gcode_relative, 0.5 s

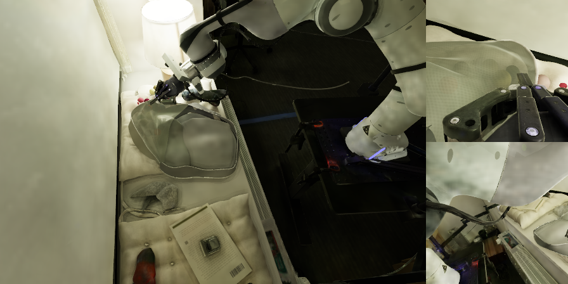R 840 -176 128, 82 38 -43, 47 -88 10, 0. Camera 632 432 756, -3 -55 -84, -100 5 0

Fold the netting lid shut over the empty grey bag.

G91 G1 X8.0 Y6.9 Z1.1 A0.9 B-0.4 C0.6 S0.0
